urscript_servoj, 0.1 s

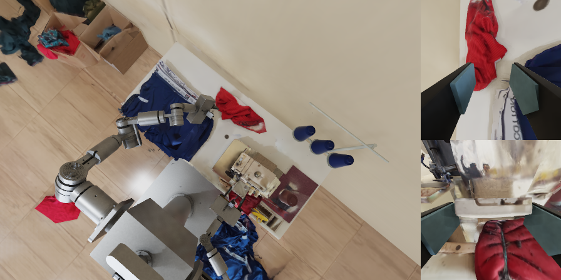R joints 87 -85 19 84 -79 -69 -83, 338 -186 72, 96 2 -27, 2 -100 0, 82. L joints -129 -83 142 -71 -31 54 50, 609 196 91, 47 -41 -78, -86 -3 -51, 43. Camera 369 26 1308, 9 7 -99, 63 -78 0
servoj([1.5175, -1.4915, 0.3319, 1.4588, -1.3743, -1.1959, -1.4501]) # right
rq_move(1) # right
servoj([-2.2559, -1.4438, 2.4816, -1.2361, -0.5456, 0.9410, 0.8692]) # left
rq_move(121) # left

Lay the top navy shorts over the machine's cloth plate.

servoj([1.5190, -1.4903, 0.3340, 1.4636, -1.3743, -1.1973, -1.4548]) # right
rq_move(0) # right
servoj([-2.2444, -1.4444, 2.4769, -1.3115, -0.4925, 1.0346, 0.7219]) # left
rq_move(119) # left
